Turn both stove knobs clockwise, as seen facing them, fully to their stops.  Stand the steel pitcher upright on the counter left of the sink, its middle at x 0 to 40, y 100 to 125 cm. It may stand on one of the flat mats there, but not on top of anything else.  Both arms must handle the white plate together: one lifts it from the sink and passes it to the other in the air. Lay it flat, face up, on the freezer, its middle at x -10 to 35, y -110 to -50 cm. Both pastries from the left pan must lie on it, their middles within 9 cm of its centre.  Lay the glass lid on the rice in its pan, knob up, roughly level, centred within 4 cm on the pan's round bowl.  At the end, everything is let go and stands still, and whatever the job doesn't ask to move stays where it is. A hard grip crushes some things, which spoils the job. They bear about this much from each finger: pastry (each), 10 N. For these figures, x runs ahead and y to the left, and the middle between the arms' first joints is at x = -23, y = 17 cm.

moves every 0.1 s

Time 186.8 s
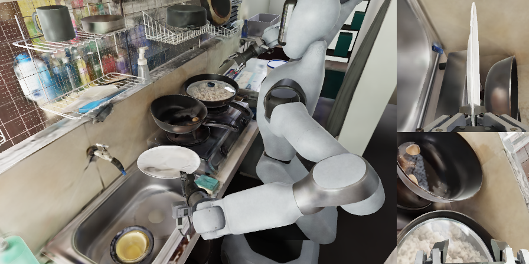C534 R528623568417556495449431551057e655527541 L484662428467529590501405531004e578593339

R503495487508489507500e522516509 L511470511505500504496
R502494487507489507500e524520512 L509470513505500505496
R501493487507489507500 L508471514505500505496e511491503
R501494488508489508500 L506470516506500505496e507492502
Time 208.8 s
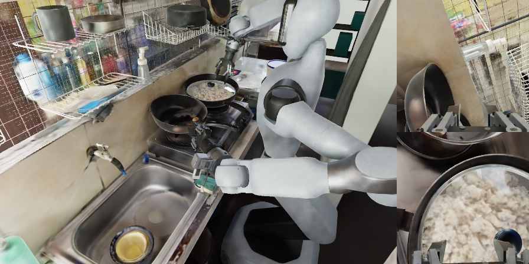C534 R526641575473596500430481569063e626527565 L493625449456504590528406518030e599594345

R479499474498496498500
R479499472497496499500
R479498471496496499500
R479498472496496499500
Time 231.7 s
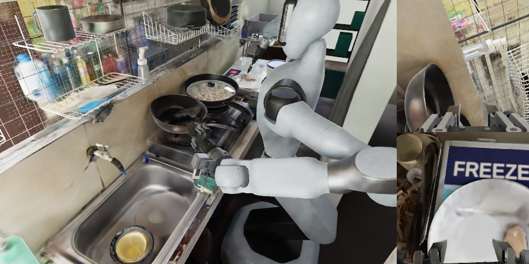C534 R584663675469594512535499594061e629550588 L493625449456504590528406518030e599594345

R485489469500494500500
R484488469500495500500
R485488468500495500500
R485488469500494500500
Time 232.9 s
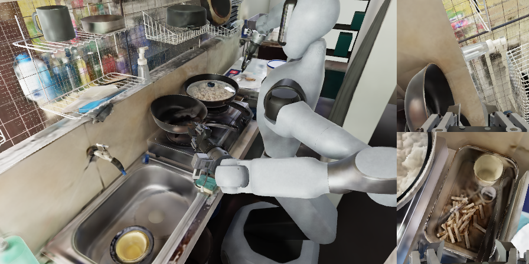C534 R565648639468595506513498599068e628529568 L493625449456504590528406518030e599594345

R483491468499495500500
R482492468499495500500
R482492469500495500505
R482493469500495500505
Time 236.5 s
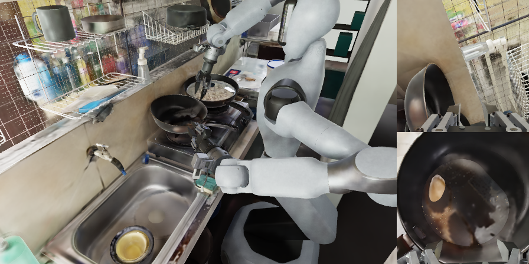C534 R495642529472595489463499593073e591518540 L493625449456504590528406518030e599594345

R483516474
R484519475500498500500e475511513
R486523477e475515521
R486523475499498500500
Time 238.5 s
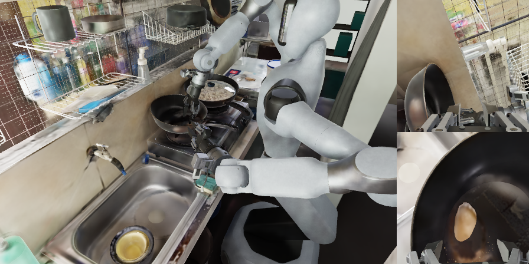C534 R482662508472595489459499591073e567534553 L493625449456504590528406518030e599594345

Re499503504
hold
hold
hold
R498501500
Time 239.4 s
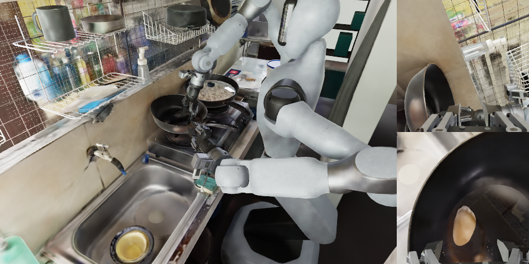C534 R480664508472595488458499591073e565536555 L493625449456504590528406518030e599594345

R497504497499500501500e496508510
R497504497
R498503498
R498503498498500500500
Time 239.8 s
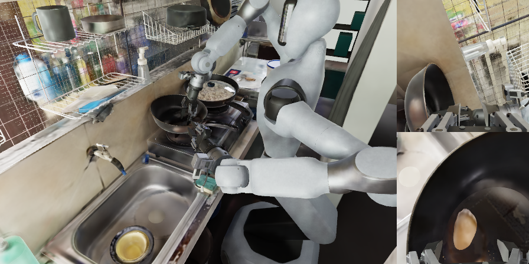C534 R479665507471595487459500591073e564539557 L493625449456504590528406518030e599594345

R497504498
R497505499497500500500
R497504499e498507509
R498504500498500501500
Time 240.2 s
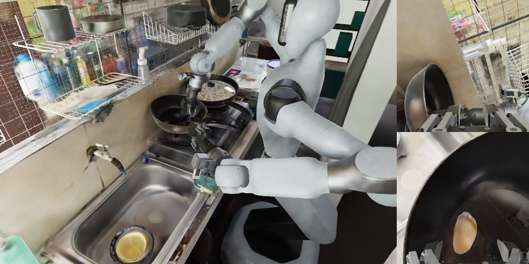C534 R477666507471594484459503591073e563541559 L493625449456504590528406518030e599594345

R499504499
R500506499498500500500
R501506499498500500500
R501506500
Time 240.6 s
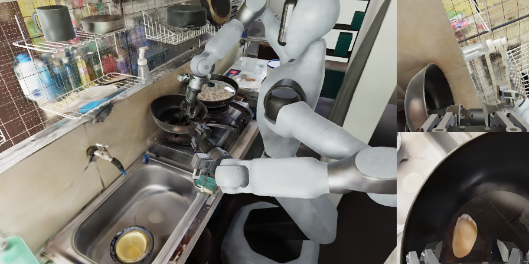C534 R477668507470593482459504591073e562543561 L493625449456504590528406518030e599594345

R501506500
R502507500
R502506500
R501505501500499500495
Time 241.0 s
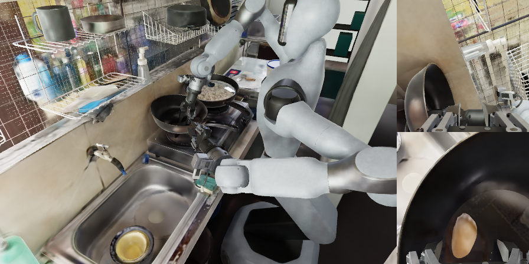C534 R477670507470593481458505591072e561544562 L493625449456504590528406518030e599594345

R501506502501499500495e498506505
R501505502501500500495
R500504502501500501495
R500504502501500501495
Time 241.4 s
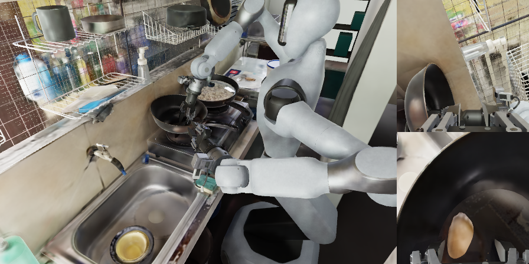C534 R476671508468593483458503591066e561545563 L493625449456504590528406518030e599594345

R501505503501500500495
R501505503502500500495
R500505504502500500495
R501505503501500500495e499505504
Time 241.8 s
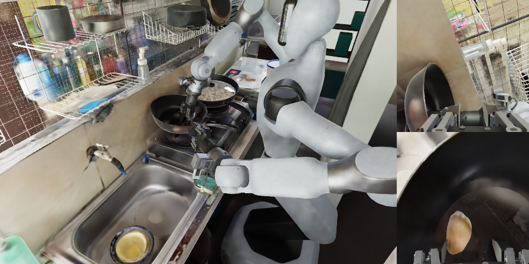C534 R476673509468593485458501591059e560545562 L493625449456504590528406518030e599594345

R500505504502500501495e499506506
R500504504502500501495
R502504502501500500495
R501504503501500500500
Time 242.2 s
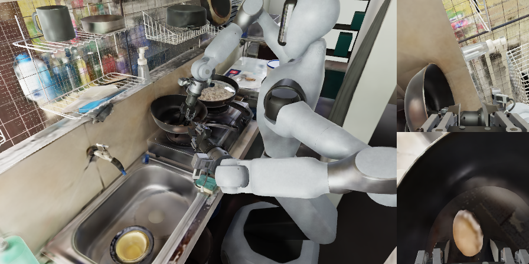C534 R475673511467593487458498591053e560547564 L493625449456504590528406518030e599594345

R500505505502500501500
R500505505
R502504504502499500500
R502504505503499500500
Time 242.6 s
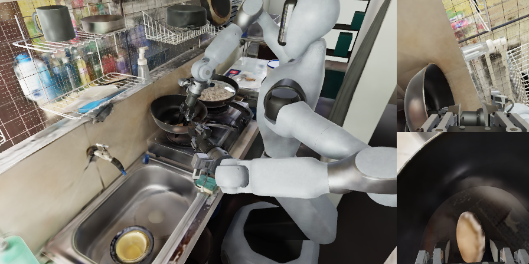C534 R474674512465593488458496591052e560547564 L493625449456504590528406518030e599594345

R500500500500500500500
R500500500
hold
hold
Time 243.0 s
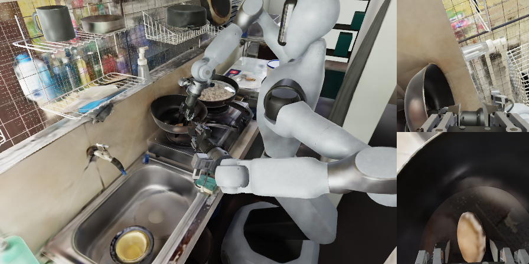C534 R474674512465593488458496591052e560547564 L493625449456504590528406518030e599594345

hold
R500502500
R500502500501500500495
R501501501501500500495
hold
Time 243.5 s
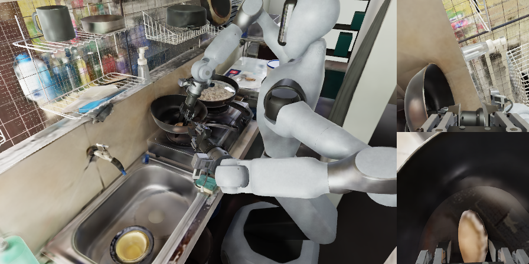C534 R474674512465593489458495591048e559547563 L493625449456504590528406518030e599594345

hold
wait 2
R500498500
R500495500
R501490499
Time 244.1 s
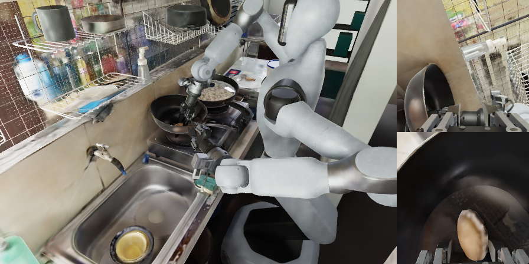C534 R474673513465593489459495591048e560546563 L493625449456504590528406518030e599594345

R501487497
R501491497
R500497498
hold
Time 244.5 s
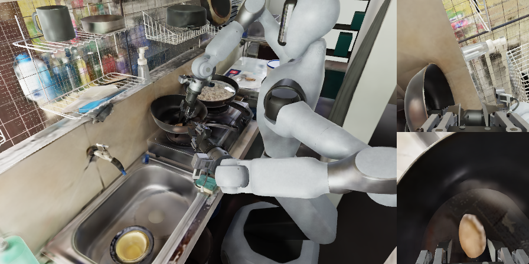C534 R474671512465593489458495591048e562545563 L493625449456504590528406518030e599594345

hold
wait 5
R500496500500500500523
R501492500500500500523
R504485503499500499520
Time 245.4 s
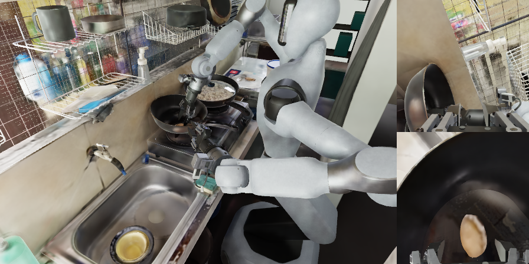C534 R475669512466593489458496591069e563544563 L493625449456504590528406518030e599594345

R508483506499499497508
R510479509499500496500
R511476510499500495500e517480491
R505484506e511484489
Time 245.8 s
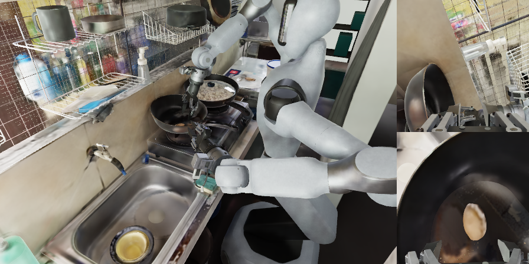C534 R480661515472595486457501590074e568539563 L493625449456504590528406518030e599594345

R499495505
hold
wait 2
R498502500
R497503500
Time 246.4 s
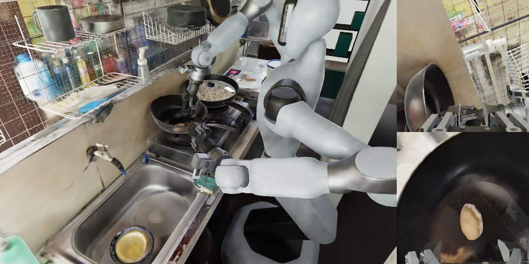C534 R480661515472595487457500590074e568538561 L493625449456504590528406518030e599594345

R497504500
R497504500e497496491
R497504500e497495490
R497503500501500501500
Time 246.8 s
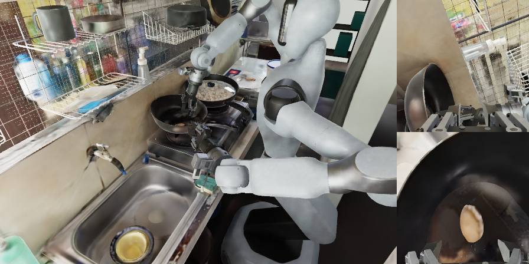C534 R479663515472595487457500590074e567537559 L493625449456504590528406518030e599594345

R496504500
R498504500
R498504500
R496504500
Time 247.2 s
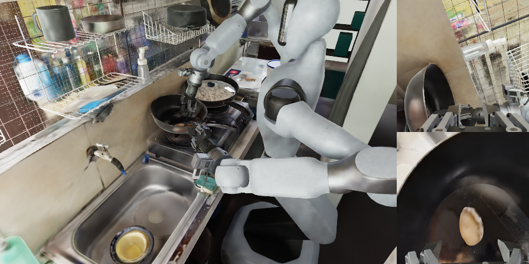C534 R478664514472595487457500590074e566538559 L493625449456504590528406518030e599594345

R497505500500500501500
R497504500
R499505500
R498506500
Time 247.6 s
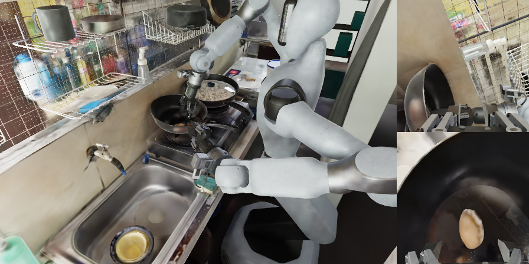C534 R477666514471595487457500590074e564539559 L493625449456504590528406518030e599594345

R497506501500500501500
R497504501
R499504501
R499505500
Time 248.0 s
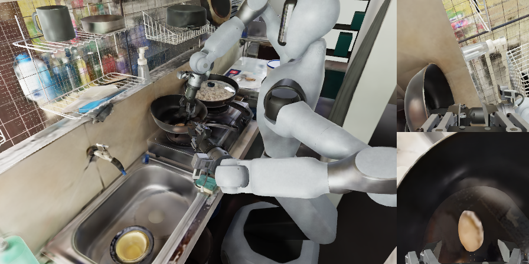C534 R476667514470594486457500590074e563540559 L493625449456504590528406518030e599594345

R498506500499500501500
R498504501
R500505502
R500505500
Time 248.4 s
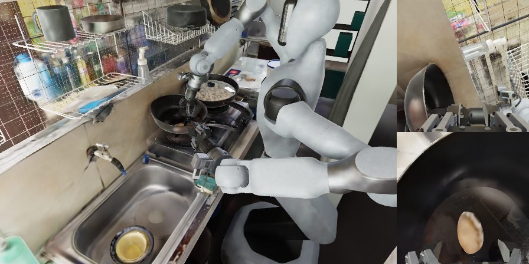C534 R475669514469594485458500591074e562541560 L493625449456504590528406518030e599594345

R500506500
R499505500e498507508
R499505501500499501500e499508509
R498505500
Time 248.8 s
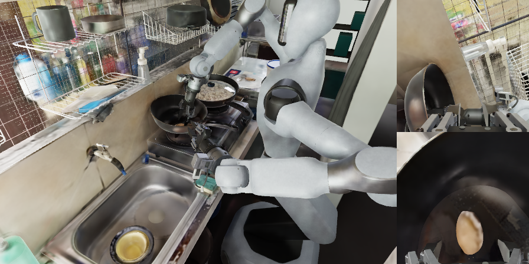C534 R475671514469594485457500590074e562543562 L493625449456504590528406518030e599594345

R500506499
R500505500
R500505500500500501500
R499505501e499507507
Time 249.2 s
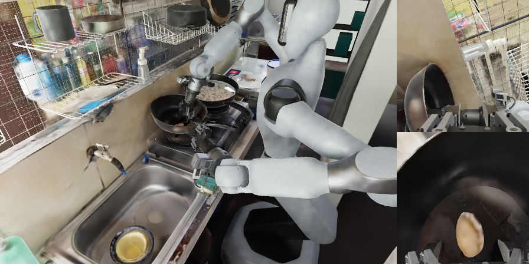C534 R474673514468593485457500590074e561545562 L493625449456504590528406518030e599594345

R501507501
R501505499
R500502499500500501495
R500502500501500501495
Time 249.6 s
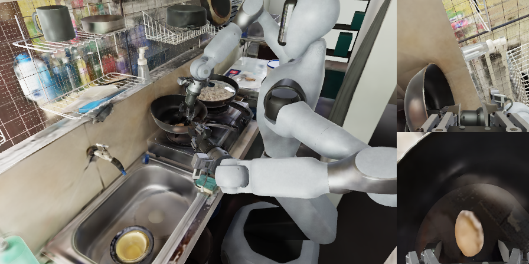C534 R474674514467593485457499590072e560546563 L493625449456504590528406518030e599594345

R502502500501499500495
R501501499501499500495
R502501499502500501495
R502501500502500501495e501503504
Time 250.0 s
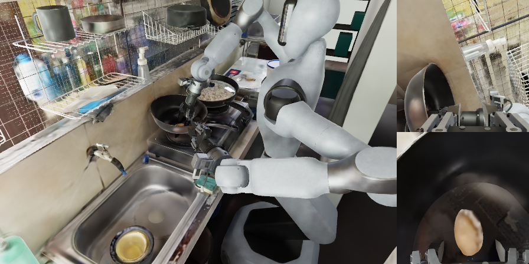C534 R475675514466593487457497590066e560546563 L493625449456504590528406518030e599594345

R502500499501500501495e501504505
R500500500501500501495
R501500499502500501495
R501499500503500501495
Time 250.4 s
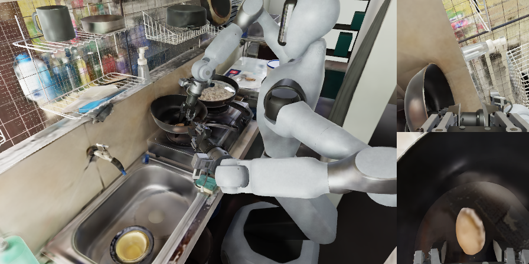C534 R475675514466593488457495590059e560546564 L493625449456504590528406518030e599594345

R501499501503500501495
R500499501502500501495e500502503
R500501500502500501495e500504505
R500503500
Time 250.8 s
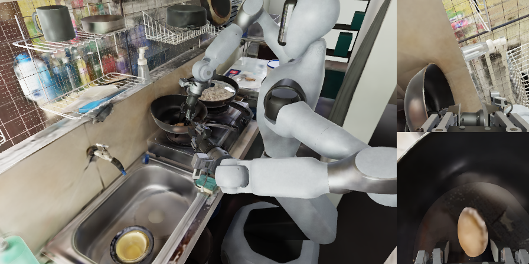C534 R475675514465593490457493590053e560547564 L493625449456504590528406518030e599594345

R501505500
R501505501
R501504501
R500500500
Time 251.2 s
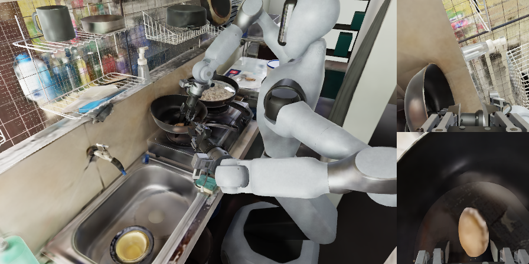C534 R475675514464593490457493590052e560548564 L493625449456504590528406518030e599594345

hold
hold
hold
hold
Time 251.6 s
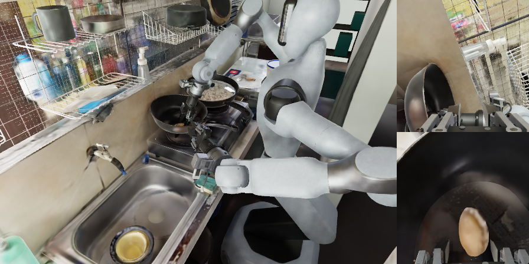C534 R475675514465593491457493590052e560548564 L493625449456504590528406518030e599594345

R500501500
R500501500499500500495
R500501500499500500495
hold
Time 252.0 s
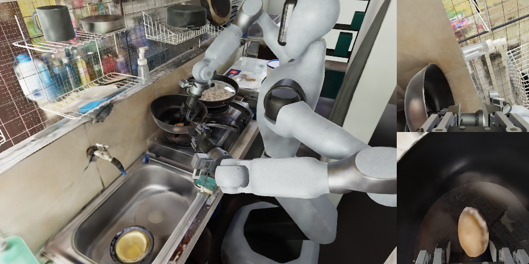C534 R475675514464593491457493590050e560548564 L493625449456504590528406518030e599594345

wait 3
R500499500
R500496500
R501491500
R501486499
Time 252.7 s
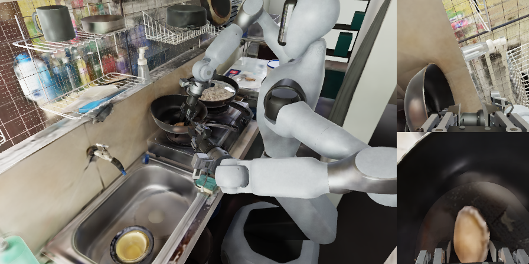C534 R475674514465593491457493590049e560547564 L493625449456504590528406518030e599594345

R500490499
R500495499
hold
hold
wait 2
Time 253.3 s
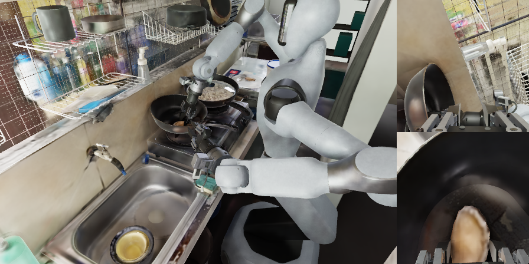C534 R475672513465593490457493590049e562545564 L493625449456504590528406518030e599594345

hold
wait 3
R506487497499500498500
R512474494498500496500
R512466497497500497500
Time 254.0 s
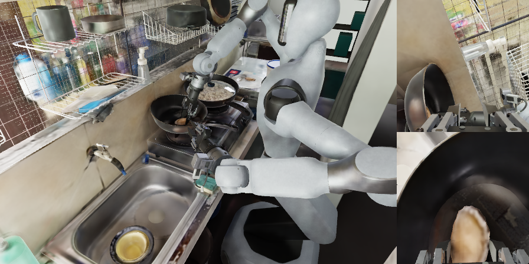C534 R479665512469594488457497590049e566542564 L493625449456504590528406518030e599594345

R513467501498500498500e524475491
R514471511e527473489
R515475520501500499500
R516478525
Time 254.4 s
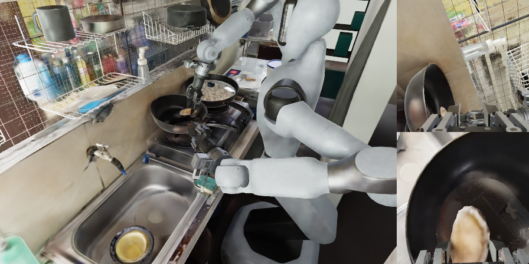C534 R485654516471595487457499590049e577533563 L493625449456504590528406518030e599594345

R514477524e531480492
R515478524e532476484
R515478527
R517482528501502501500
